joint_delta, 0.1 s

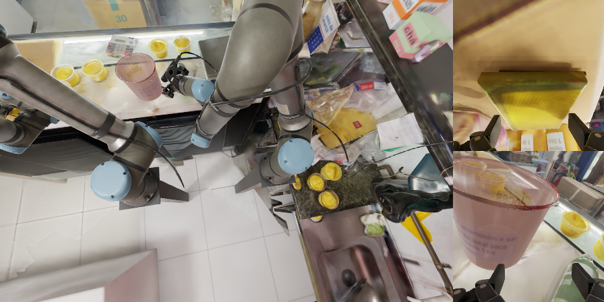R joints -26 -123 -130 38 68 -6, 475 141 85, 68 52 -52, 71 -63 30, 88. L joints -31 -126 -119 23 95 174, 440 827 40, 28 66 -70, -92 39 0, 88. Camera -116 4 751, 29 -12 -95, -15 -99 8

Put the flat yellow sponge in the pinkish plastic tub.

L500479502520501499499
